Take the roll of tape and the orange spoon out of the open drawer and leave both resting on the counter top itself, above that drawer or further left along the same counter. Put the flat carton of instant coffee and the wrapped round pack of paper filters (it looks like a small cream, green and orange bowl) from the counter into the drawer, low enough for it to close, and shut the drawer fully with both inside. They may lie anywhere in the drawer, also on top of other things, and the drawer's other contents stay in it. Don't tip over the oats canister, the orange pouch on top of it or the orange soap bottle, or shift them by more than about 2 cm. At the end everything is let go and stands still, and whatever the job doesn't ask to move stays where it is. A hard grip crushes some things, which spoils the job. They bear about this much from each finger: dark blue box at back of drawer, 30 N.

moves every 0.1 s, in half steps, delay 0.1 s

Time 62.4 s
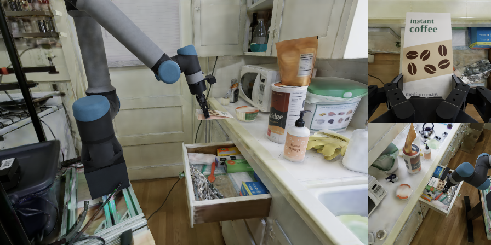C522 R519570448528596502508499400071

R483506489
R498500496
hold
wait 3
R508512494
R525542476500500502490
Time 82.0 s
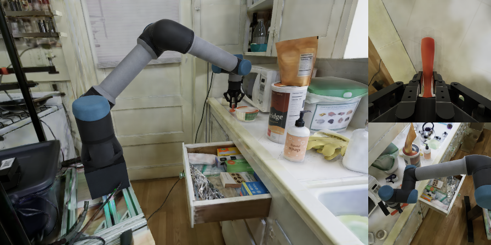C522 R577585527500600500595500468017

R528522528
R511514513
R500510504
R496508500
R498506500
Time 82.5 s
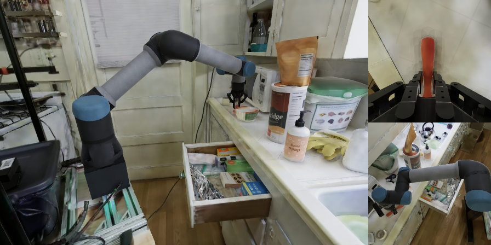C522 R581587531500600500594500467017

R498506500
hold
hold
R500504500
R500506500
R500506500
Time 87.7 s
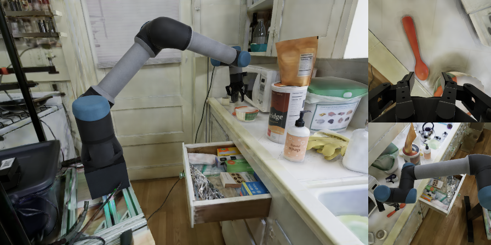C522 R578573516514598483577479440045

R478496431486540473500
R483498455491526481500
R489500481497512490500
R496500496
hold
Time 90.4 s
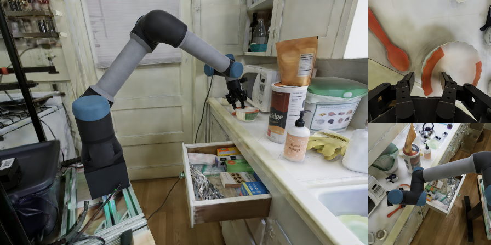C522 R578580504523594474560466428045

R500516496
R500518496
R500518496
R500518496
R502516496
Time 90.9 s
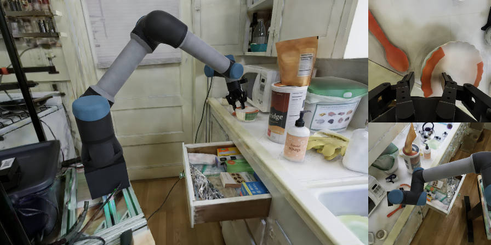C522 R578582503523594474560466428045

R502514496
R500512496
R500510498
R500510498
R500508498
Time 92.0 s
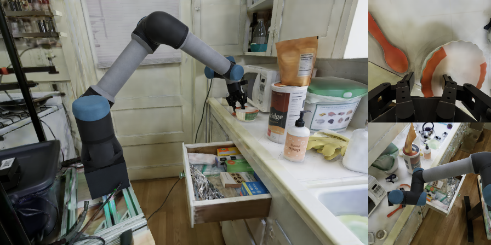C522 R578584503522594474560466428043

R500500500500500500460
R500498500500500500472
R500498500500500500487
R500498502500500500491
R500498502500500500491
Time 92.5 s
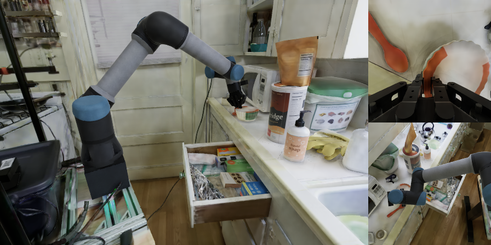C522 R578584503522594474560466428009

R500498500500500500491
R500486500
R500474502
R500464500
R502460500
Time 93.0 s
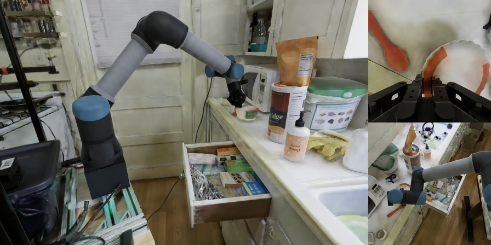C522 R577581503521594474561466428009

R502470502
R502480502
R502490502
R502490502
R502490502
R502492500
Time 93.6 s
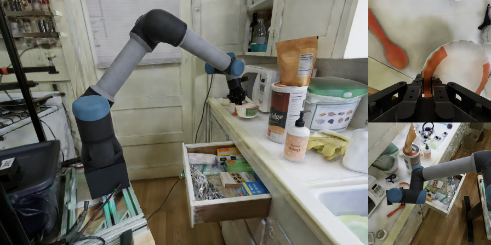C522 R578578503521594474561466428009

R502494500
R500496500
hold
hold
hold
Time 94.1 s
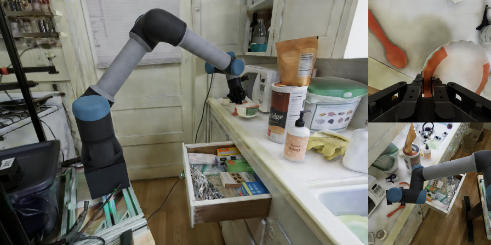C522 R578577503522594474560466428009

hold
R496498494
R484494475
R465490448
R443488421
R424490402500502500491
R407492389
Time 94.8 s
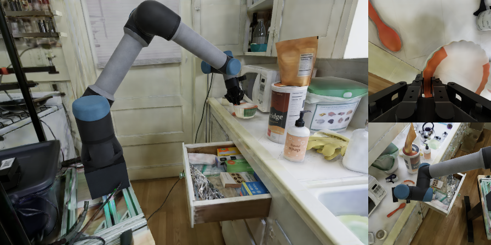C522 R569575491522594474560466428009

R393494386500504500491
R385498389
R388502399
R396506412
R416508433500502500491
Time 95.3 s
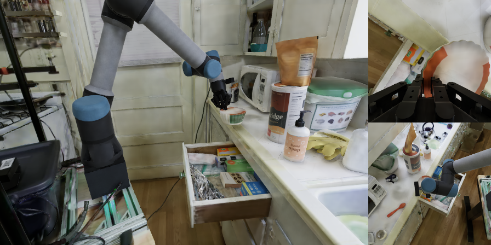C522 R544575467521594473559466427009

R445506457
R477504481
R496502494
hold
hold
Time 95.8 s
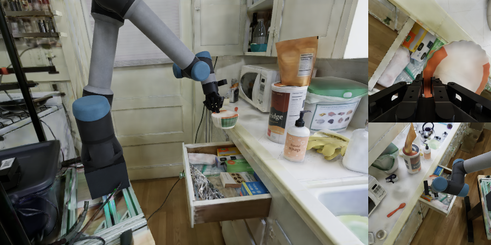C522 R537575461521594473558466426009

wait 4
R498514496
R493548490
R487590479500502500491
R474628468500504502491
R459646456500506502491
R445648451500506502491
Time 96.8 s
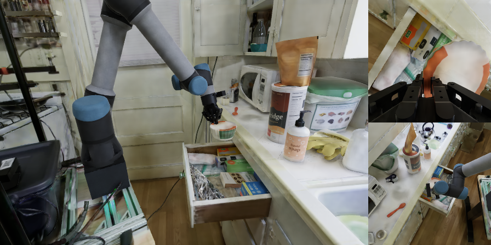C522 R533596456520594473557466425009

R437636450
R435614454498504500491
R442586462
R460552474500504500491
R481524487
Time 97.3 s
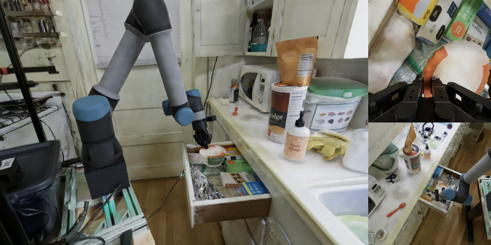C522 R520619447520594472554466423009

R496506496
hold
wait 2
R498510500
R498520500
R500524500
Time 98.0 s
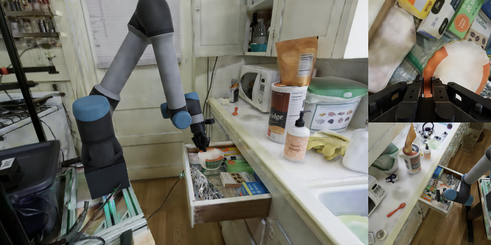C522 R519621446519594472554466423009

R502522502
R502518502
R502518502
R502514500
R502514502
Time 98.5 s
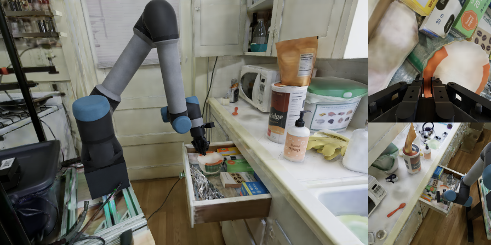C522 R519626446519594472554466423009

R502512502
R502512502
R504508500
R504508502
R504508502
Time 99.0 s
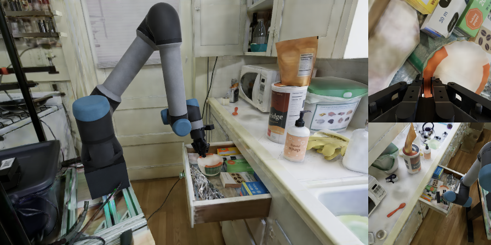C522 R519628446519594472554466423009

R502508502
R502506502
R504504502
R504504502
R502504502
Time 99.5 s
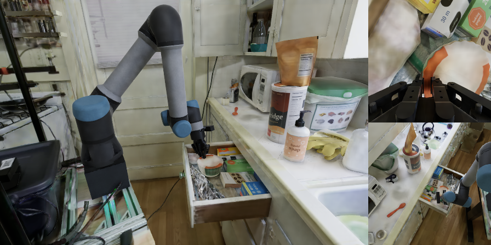C522 R519630446519594472554466423009

R502506500
R502506500
R502506502
R502504502
R504504502
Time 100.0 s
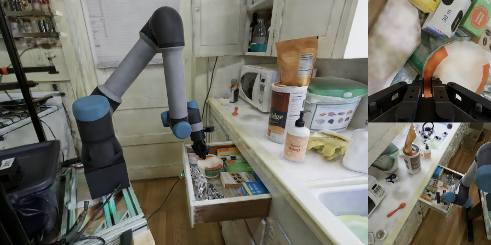C522 R519631446519594472554466423009

R504504502
R502506502
R502504502
hold
hold
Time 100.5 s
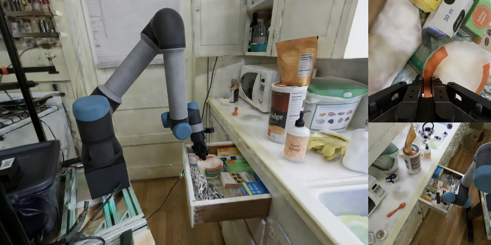C522 R519632446519594472554466423009

hold
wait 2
R500498500500500500523
R500498500500500500523
R500498500500500500523
R500498500500500500512
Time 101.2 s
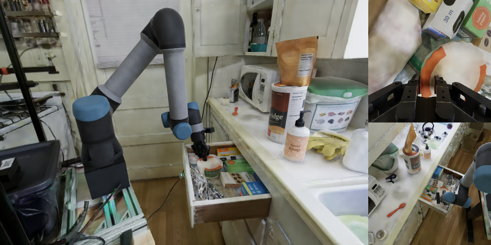C522 R520632446519594472554466423032

R498488504
R496476506
R495468508
R493468508
R493468510
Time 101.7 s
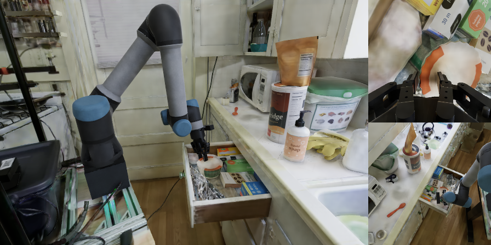C522 R519628447519594472554466423032

R493466510
R493472508
R494484504
R496494500
hold
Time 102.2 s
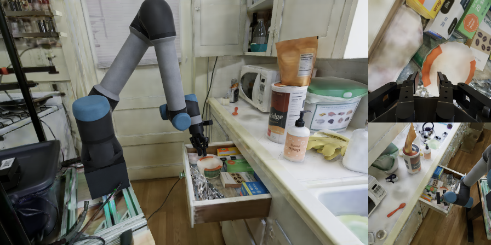C522 R518623449520594472554466423032

hold
R488486493504506500500
R455458479518522497500
R412424465534542496500
R375406462546558495500
R362410472550562495500
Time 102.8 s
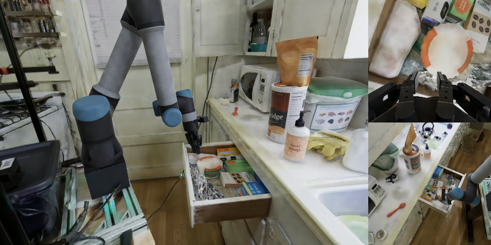C522 R504612444517597485535480409032

R369430486544556495500
R408456496532538496500
R458480499514518497500
R490496499504504500500
hold
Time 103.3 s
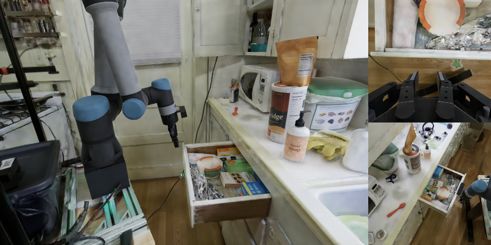C522 R486602442517598501509500400032

hold
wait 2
R504504502
R508522502
R512544501
R512566501
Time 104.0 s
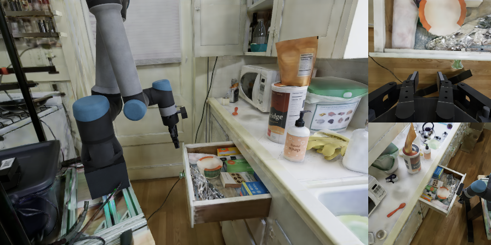C522 R487606442517599501509500400032

R510580501
R502586500
R494580498
R490566499
R492544500
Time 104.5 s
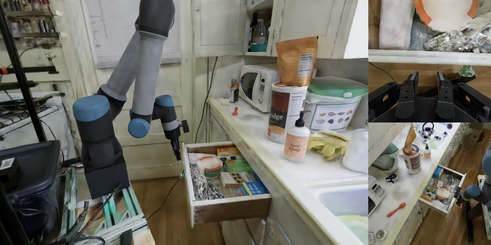C522 R488623442517599501509500400032

R496522500
R498506500
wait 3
R510502501500500498500
R524502503500500496500
R532502504502500494500
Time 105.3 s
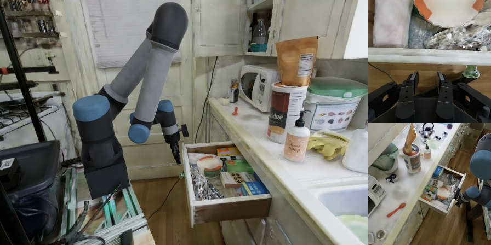C522 R489626442518598501509500400032

R532500502502500494500
R532500502
R534500502500500494500
R536500504500500494500
R536500504500500492500
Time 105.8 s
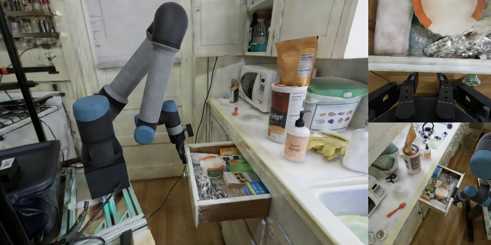C522 R496626443522597502509500400032

R528500502
R526500502500500496500
R528500502500500496500
R536500502502500494500
R536500502502500492500
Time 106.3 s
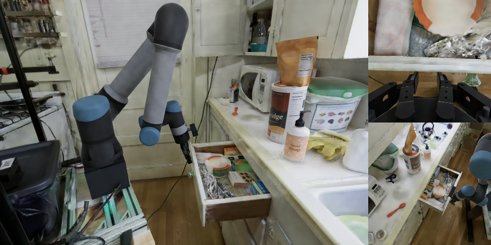C522 R503626444526597502509500400032

R536500504502500492500
R536500504500500494500
R534500504500500494500
R534500502
R526500502500500496500
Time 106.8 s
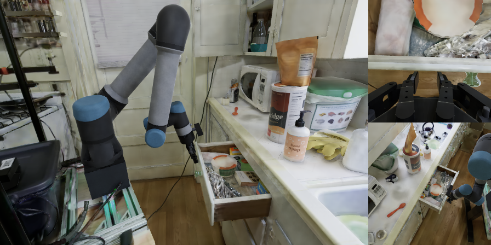C522 R510626444530595503509500400032

R526500502500500496500
R528500502502500494500
R536500502502500492500
R536500504502500494500
R536500504500500494500
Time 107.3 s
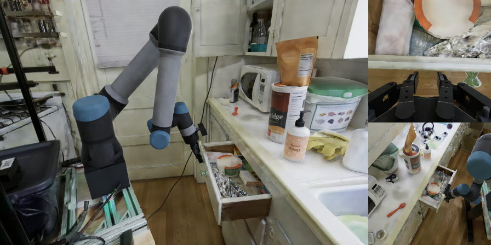C522 R517627445534594504509500400032

R534500504500500494500
R534500502500500494500
R536500502500500494500
R526500502
R526502502500500494500
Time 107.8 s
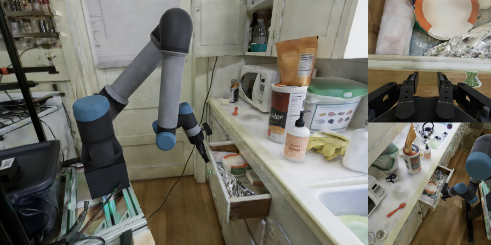C522 R524627445538592503509500400032

R526502502
R534502504502500494500
R534500504502500494500
R536500504502500494500
R536500502500500494500
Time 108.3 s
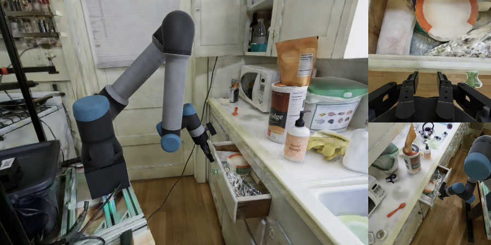C522 R530627446542591504509500400032

R536500502500500494500
R534502502500500494500
R524502503
R526502502500500496500
R526500502500500494500
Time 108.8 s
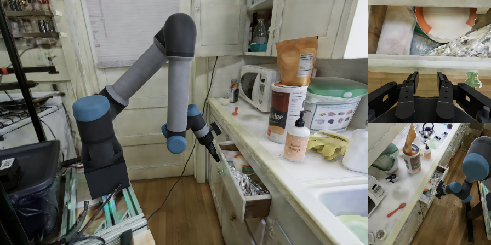C522 R537627447545589504509500400032

R534500504502500494500
R534502504502500494500
R536502504502500494500
R534502502500500494500
R532500502500500494500
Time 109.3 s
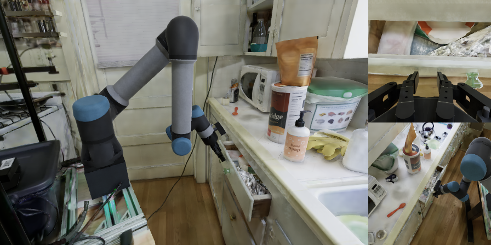C522 R545627447549587505509500400032

R530502502
R524502503500500496500
R522502503500500496500
R522502503
R522502503500500496500
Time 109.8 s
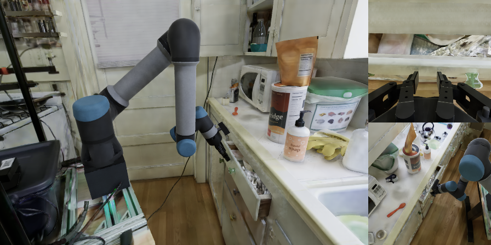C522 R550627448552585505509500400032

R520502503
R516502501500500496500
R516500501
R514502501
R514502501502500498500
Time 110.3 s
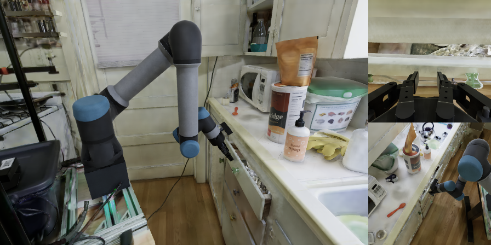C522 R554627448554584505509500400032

R512500501
R510500501
R510500501500502498500
R510500501
R510500501
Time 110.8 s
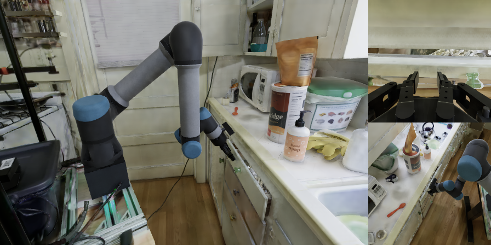C522 R556627448555583505508500400032

R508500500
R508500500
R506502500500500498500
R508502502
R506502502
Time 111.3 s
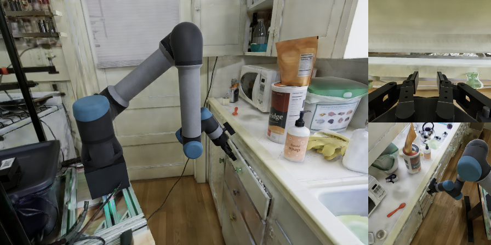C522 R558627448556583505508500400032

R508500502
R506500500
R506500500
R506500500500500498500
R508500502
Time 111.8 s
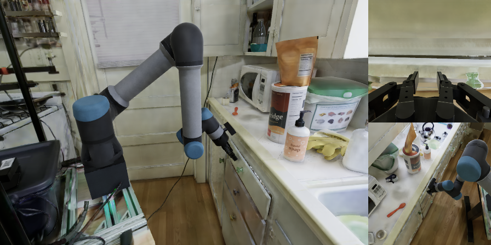C522 R559627449556583505508500400032

R508500502
R504500500
hold
hold
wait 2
R496490500500500500540
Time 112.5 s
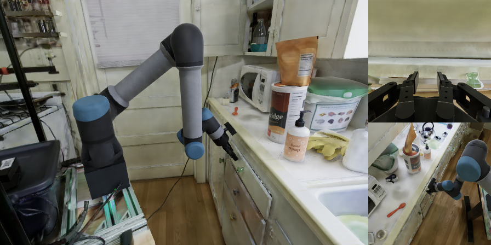C522 R560627449557582505508500400032

R488480499500500500540
R484472499500500500540
R482472499500500498539
R482472499500500498525
R480472497500500500512
